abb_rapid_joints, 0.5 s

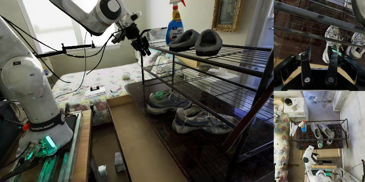R joints 21 -17 0 -142 -31 149 28, 518 168 301, 51 -6 -86, 24 -95 21, 45. Camera 280 -556 444, 20 88 -44, 96 -26 -9
MoveAbsJ [21.0,-17.3,0.1,-142.1,-30.9,149.5,27.9], vmax, fine, tool0;
g_MoveTo 45.3;

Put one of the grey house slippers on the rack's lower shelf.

MoveAbsJ [28.9,-18.1,-19.7,-140.1,-12.4,170.3,3.1], vmax, fine, tool0;
g_MoveTo 44.5;
